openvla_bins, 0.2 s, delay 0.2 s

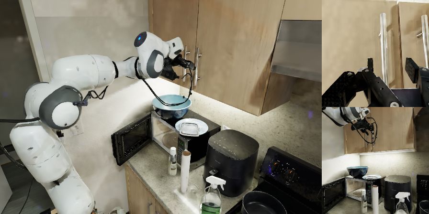R 147 -203 1014, 67 18 72, -65 -32 68, 53. Camera 986, 0 -91 -42

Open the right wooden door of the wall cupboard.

139 130 139 128 128 128 152
